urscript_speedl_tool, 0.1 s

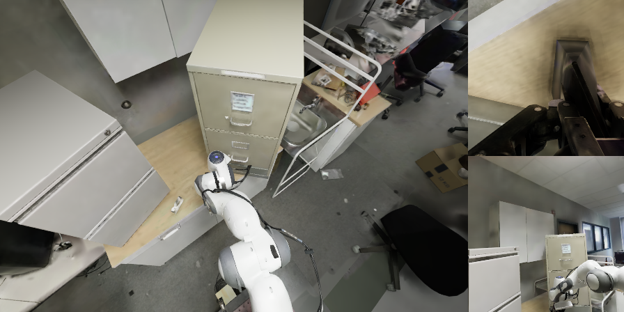R -101 1097 495, -7 98 16, -99 -5 -14, 21. Camera 1178, 0 86 51, 100 0 0

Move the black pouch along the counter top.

speedl(in_tool([-0.001, -0.001, -0.004, -0.02, -0.03, -0.04]), a=5)
rq_move(96)
